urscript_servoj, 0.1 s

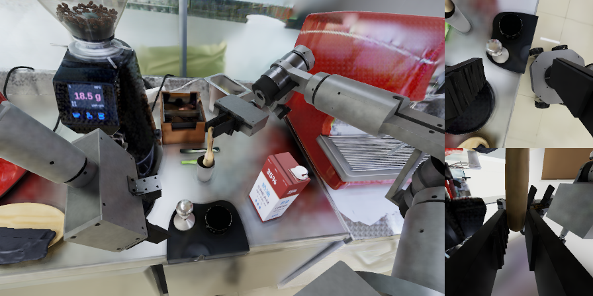R joints 7 70 -108 -56 -89 127 19, 569 -252 214, -34 94 7, -94 -34 1, 17. L joints -29 79 -18 -100 -92 74 -20, 402 -51 206, -5 -43 -90, -99 11 0, 72. Base. Head -30 48. Camera 210 -26 574, 57 -42 -71, -48 -87 14
servoj([0.1199, 1.2281, -1.8812, -0.9858, -1.5483, 2.2133, 0.3257]) # right
rq_move(193) # right
servoj([-0.5045, 1.3726, -0.3164, -1.7435, -1.5996, 1.2972, -0.3404]) # left
rq_move(1) # left
set_base([0.000, 0.000, 0.0000])
set_head([-0.5238, 0.8359])

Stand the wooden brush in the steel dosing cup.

servoj([0.0862, 1.2295, -1.8703, -0.9591, -1.5396, 2.2068, 0.3207]) # right
rq_move(255) # right
rq_move(0) # left
set_base([0.000, 0.000, 0.0003])
set_head([-0.5212, 0.8371])
